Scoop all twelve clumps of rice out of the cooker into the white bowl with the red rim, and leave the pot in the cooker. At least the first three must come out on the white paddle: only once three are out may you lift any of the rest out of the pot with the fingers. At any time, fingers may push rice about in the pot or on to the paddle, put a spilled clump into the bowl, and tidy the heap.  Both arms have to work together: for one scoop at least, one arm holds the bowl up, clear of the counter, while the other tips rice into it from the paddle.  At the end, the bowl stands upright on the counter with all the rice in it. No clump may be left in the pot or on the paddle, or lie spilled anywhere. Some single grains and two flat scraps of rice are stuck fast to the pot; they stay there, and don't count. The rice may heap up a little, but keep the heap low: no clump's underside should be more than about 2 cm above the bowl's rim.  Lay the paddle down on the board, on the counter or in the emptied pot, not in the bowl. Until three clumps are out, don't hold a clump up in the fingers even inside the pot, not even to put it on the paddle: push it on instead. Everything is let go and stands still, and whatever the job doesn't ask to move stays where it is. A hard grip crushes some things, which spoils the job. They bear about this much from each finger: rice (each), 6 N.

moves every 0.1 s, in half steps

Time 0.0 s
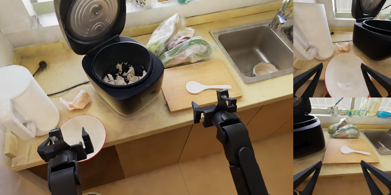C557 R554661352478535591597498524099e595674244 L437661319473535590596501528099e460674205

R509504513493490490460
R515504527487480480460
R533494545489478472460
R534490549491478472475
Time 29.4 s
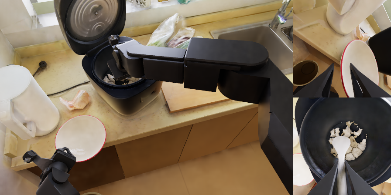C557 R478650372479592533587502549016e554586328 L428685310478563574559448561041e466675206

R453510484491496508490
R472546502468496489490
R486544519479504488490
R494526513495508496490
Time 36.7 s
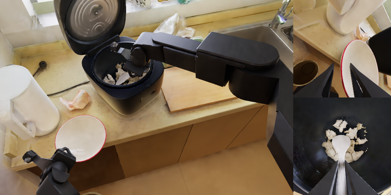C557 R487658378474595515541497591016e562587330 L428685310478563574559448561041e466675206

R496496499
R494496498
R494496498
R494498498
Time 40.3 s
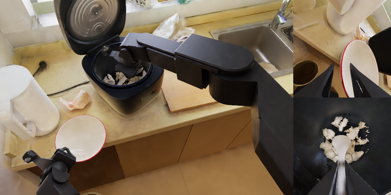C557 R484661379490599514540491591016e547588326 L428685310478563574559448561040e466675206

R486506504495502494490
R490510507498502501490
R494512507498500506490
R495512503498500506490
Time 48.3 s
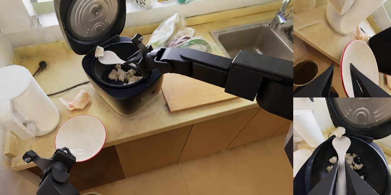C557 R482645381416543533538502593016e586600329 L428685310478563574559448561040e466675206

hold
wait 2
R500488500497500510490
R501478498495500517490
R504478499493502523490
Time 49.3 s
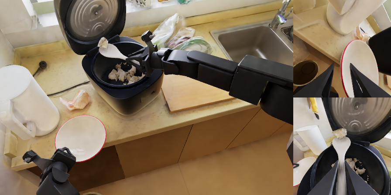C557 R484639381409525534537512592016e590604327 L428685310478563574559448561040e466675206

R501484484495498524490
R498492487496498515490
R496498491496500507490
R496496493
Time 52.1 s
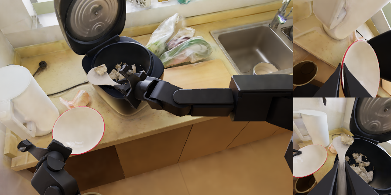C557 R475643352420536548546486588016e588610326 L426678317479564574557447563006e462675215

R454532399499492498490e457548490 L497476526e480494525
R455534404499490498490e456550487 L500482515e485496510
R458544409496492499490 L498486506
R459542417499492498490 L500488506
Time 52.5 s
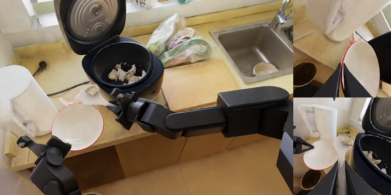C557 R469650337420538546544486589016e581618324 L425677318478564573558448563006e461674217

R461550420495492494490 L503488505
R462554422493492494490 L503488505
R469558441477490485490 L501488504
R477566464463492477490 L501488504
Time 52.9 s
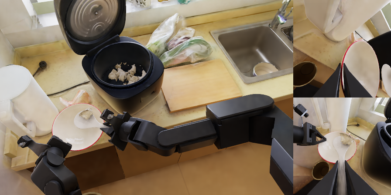C557 R465662323422551535538495592016e574623322 L425677319479564573558448563006e460674217

R480542496465500471490 L499488504
R480522513466504467490e457484506 L499488504
R465488506468504466490e439470509 L499490502
R458464515470510466490 L500494500
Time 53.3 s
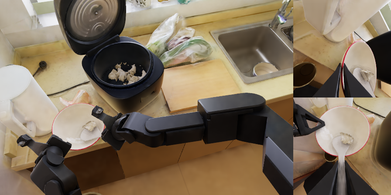C557 R464670321441579516541512590016e567622323 L425675319478564574558448562007e460674218

R450450515469514470490
R451446517466518474490
R451448519465524477490
R453452524466530482490
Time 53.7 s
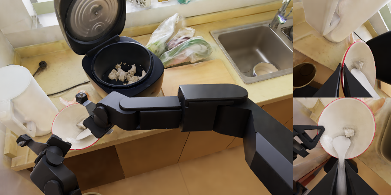C557 R458663321459591498557527578016e553614323 L425675319478563574558447562007e460674218

R455454520467534484490
R457454521467536486490
R463418520482524489490
R472386523499512487490
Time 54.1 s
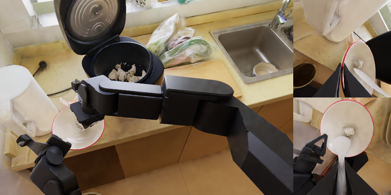C557 R453654324469594485574534558016e543606322 L425675319478563574558447562007e460674218

R483358529514498489490
R490356526520494489490
R526384541522492488490e506366508 L500516500
R555408554523490484490e532376511 L500532500
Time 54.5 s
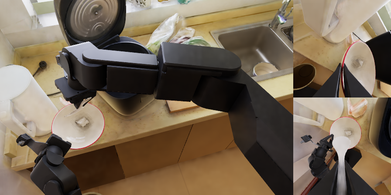C557 R455630328477597491573523564016e542584324 L425674320478561576559447560007e460674217

R594434584528494481490 L501554496
R607452591525498486490 L503570490493500496494
R608466581523494486490 L505560489493500496494
R603462576523492484490e576424503 L503542490493498496494
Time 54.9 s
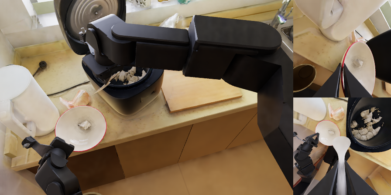C557 R475623344487599504572507569016e555572328 L426681320478562575560448560007e461674215

R562468545515496490490e542428493 L502530492495498496494
R525474522510500495490 L502528494
R498492499 L502526494
R495498496 L504524493
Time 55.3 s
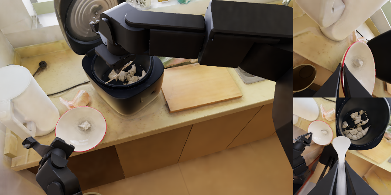C557 R481619349489599508572502569016e561564327 L425682320478562575560448560007e461674215

R495498496e489484495 L504524493
R495498496 L504522493
R496490501505500497490 L504522493
R492488500 L504522493
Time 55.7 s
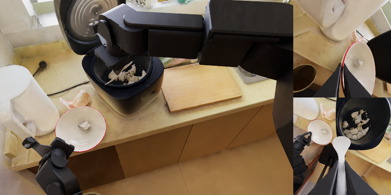C557 R481619348490599508571501570016e560563327 L425682320478562575560448561007e461674215

R494494498 L502522492
L504518493
L506514495
L505512497
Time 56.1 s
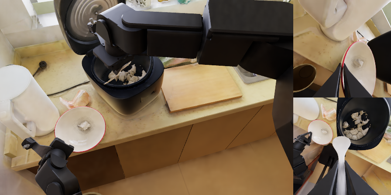C557 R480619348490599509571501570016e560563327 L425683320478562575560448561007e461674215

L505512497
L505510497
L505508497
L504506499
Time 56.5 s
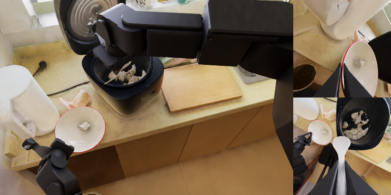C557 R480619348490599509571501570016e559563327 L425684320478563575559448561006e461674215

L504504501
hold
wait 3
R502522536508508509490 L500500500500500500535
R504544572516516517490 L500500500500500500535
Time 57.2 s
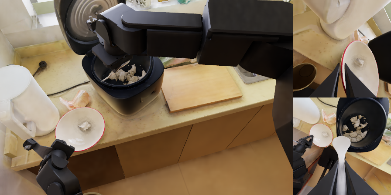C557 R479618350487598513572501570016e559563327 L425684320478563574559448562013e462674215

R513572585515522519490 L500498500502500501527
R520596583509526519490 L498496499502500501508
R515604565510526517490 L501488490
R503606549511524518490 L504478480
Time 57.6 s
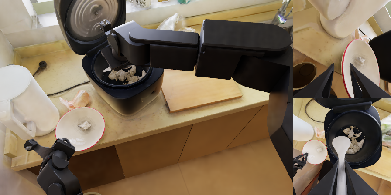C557 R477634366475592531582503558016e561577329 L426685318479564574559448562040e462675214

R495614530510518517490 L505468474
R491618522508518517490 L505458474
R492588512493512504490 L505452468505500504500
R492556506481504493490 L507448462505500504500
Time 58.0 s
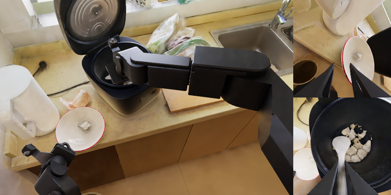C557 R475652369472589534586508551016e558592329 L429681313481565574558447562040e463675210

R494524521482502489490 L505444456505500506500
R500522529481504488490 L503440455505500506500
R506512529490506493490 L496454470505498506500
R508504521499506498490 L491468489507498506500
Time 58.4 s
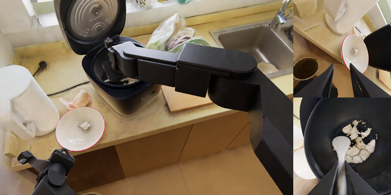C557 R474655372477594525586508550016e551591328 L431675306481564574558447561040e465675205

R510502509 L488482497505498506500
R508502507 L488486497
R508502507 L490486497
R508502507 L490486497
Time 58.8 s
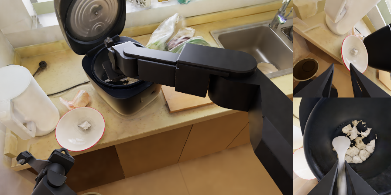C557 R474655372477594525586508550016e551591328 L431674306480564574558447561040e465675205

R508502507 L492488498
R507500506 L494492498
R505502504 L494496498
R505500504 L494498498
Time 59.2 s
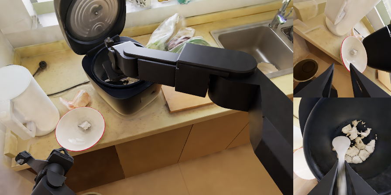C557 R474656372477594525586508550016e551591328 L430673306479563575559447561040e465675205

R505500504 L496498499
R505502504
R505500504
R503500503
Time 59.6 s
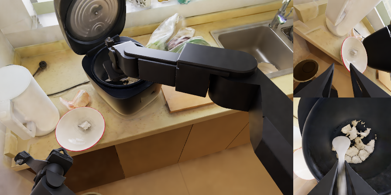C557 R474656372477594525587508549016e551591328 L430673306479563575559447561040e464675205

hold
hold
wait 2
R499506502499500498490
R499512504495500496490
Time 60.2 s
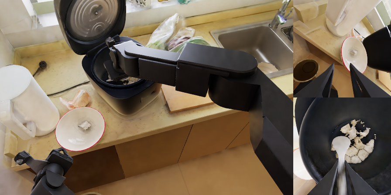C557 R475656373478594524587507549016e551591328 L430673306479563575559447561040e464675205

R495510503
R486510498496500499490
R476514489492496498490
R477512487492496498490
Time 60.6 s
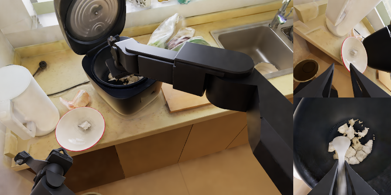C557 R476658375480596522587507549016e549591327 L430673306479563575559447561040e464675205

R482514491494498498490
R487516494492498500490
R486516492494498500490
R486520490495500503490
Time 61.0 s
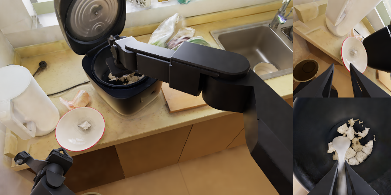C557 R476658377481596519587508548016e547591326 L430673306479563575559447561040e464675205

R487520488494496505490
R489526486492496506490
R490526485492500506490
R492522485495500503490
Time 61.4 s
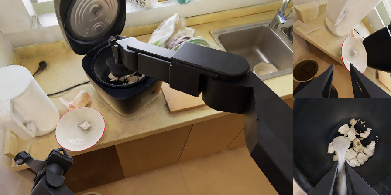C557 R476660377478596517586511549016e547592326 L430673306479563575559447561040e464675205

R490516485
R490514485
R490514485
R490514485
R491512487
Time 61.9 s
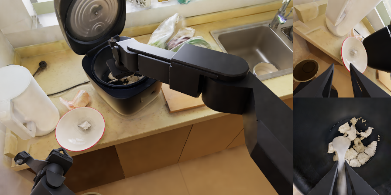C557 R476661377478596517586511549016e547593326 L430673306479563575559447561040e464675205

R493508490
R493502494
R493500494
R495502494
R495502494
R497500497
R497500497
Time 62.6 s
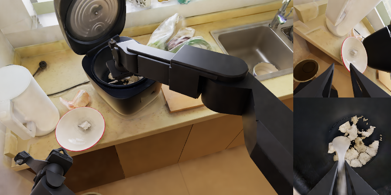C557 R475662376478596516586512549016e547594326 L430673306479563575559447561040e464675205

hold
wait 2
R501504504497498503490
R502510509493496502490
R506518514491498502490
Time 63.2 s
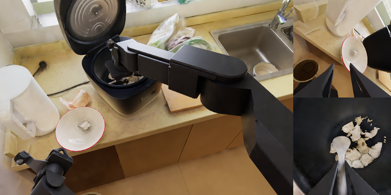C557 R474662376475596513584515553016e546594326 L430673306479563575559447561040e464675205

R510518517494502500490
R516518515499500504490
R517516513505494506490
R523522513507492506490
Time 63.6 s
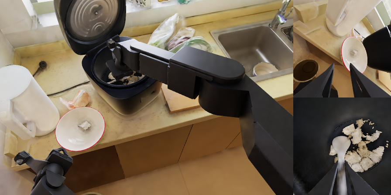C557 R474664378471595513581517556016e546595326 L430673306479563575559447561040e464675205

R524524511505494506490
R522522509505490504490
R524520509505488504490
R522520509505488504490
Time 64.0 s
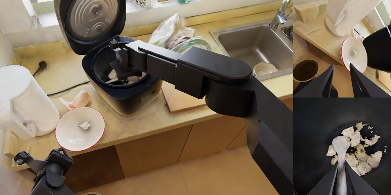C557 R475665379466593514576519562016e550597327 L430673306479563575559447561040e464675205

R522520509507486504490
R522520509511486505490
R523520507512488503490
R521518508512488501490
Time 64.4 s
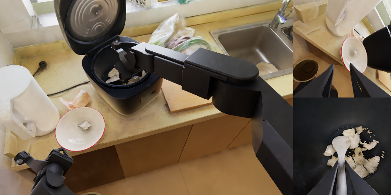C557 R477666381459590517569518570016e555598328 L430673306479563575559447561040e464675205

R519514512514486502490
R515510513513494504490
R500500500500500500490
R500500500500500500490
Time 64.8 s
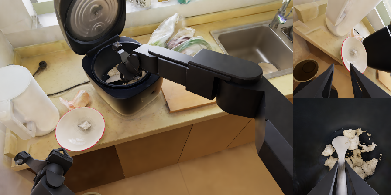C557 R477667381456588520564515575016e558599328 L430673306479563575559447561040e464675205

R500498506
R502498507
R505498504
R505498504
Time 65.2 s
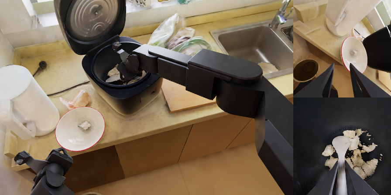C557 R477667382456587520565515575016e558599328 L430673306479563575559447561040e464675205

R505498504
R507498504
R507498506
R505474489500506485490
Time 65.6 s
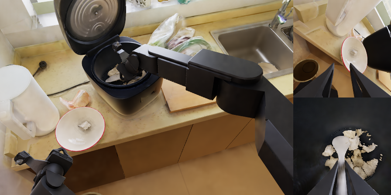C557 R478667381458588520566514574016e558598328 L430673306479563575559447561040e464675205

R500448473498514470490
R497430466505504476490
R493424467512494489490
R513444462507492492490
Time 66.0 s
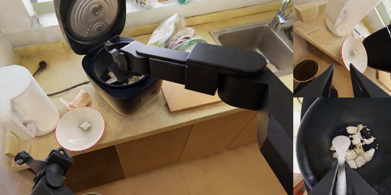C557 R476658372471593522569505572016e558591329 L430673306479563575559447561040e464675205

R535456473503494490490
R535452485496494486490
R525448484490492483490
R514450489484492477490e480458496
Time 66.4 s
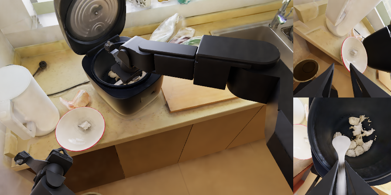C557 R482652365481597513565503576016e561586330 L430673306479563575559447561040e464675205

R509458490481490472490e459458492
R497470503490496483490
R495480511
R501490511
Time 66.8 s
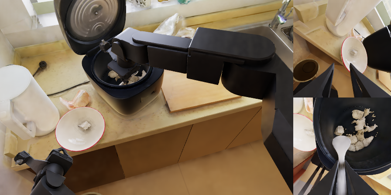C557 R483648364490599505562502578016e557582329 L430673306479563575559447561040e464675205

R502490509
R502490509
R502490509
R500490508
R500490506
R499494504
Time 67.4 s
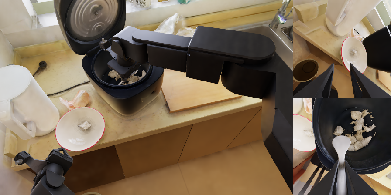C557 R483647365491599506563501578016e556581329 L430673306479563575559447561040e464675205

hold
hold
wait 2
R497502503493500494490
R494504507485502487490
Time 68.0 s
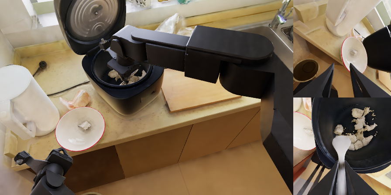C557 R483647364494600501562503579016e554581328 L430673306479563575559447561040e464675205

R490502512490504491490
R498506514492506498490
R511512514490506499490e483492495
R509514511492506500490e485490496
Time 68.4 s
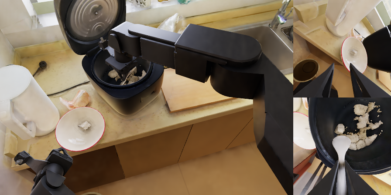C557 R482649366496600493564508576016e548580327 L430673306479563575559447561040e464675205

R509512511496502499490
R505510506494500505490
R510514509493504504490
R509516505493504504490
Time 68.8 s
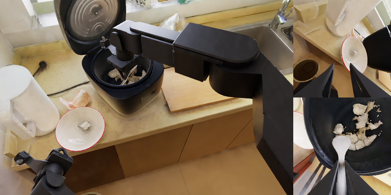C557 R483649368495599492564510576016e547580326 L430673306479563575559447561040e464675205

R509522505493504504490
R509528498491502504490e490508497
R510534501489502503490e487510496
R514530510499502498490
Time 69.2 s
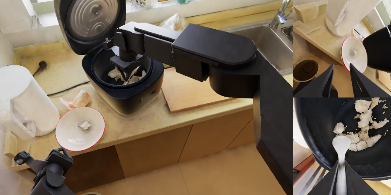C557 R484651368491599486564516575016e546580326 L430673306479563575559447561040e464675205

R500524506499506504490
R499524498
R497530495499506504490
R493532494502508507490
